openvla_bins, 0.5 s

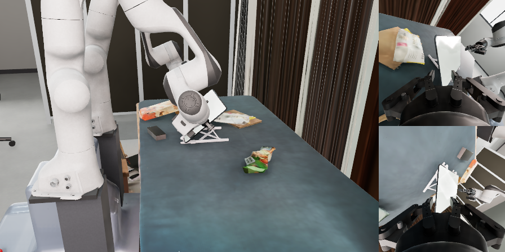R 47 -25 1267, 14 13 98, -69 -70 19, 48. L 7 -148 1626, 35 75 -56, -56 -32 -77, 48. Camera 591, -1 -93 -37

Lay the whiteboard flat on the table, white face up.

131 133 142 140 135 136 144 129 131 128 115 117 125 144
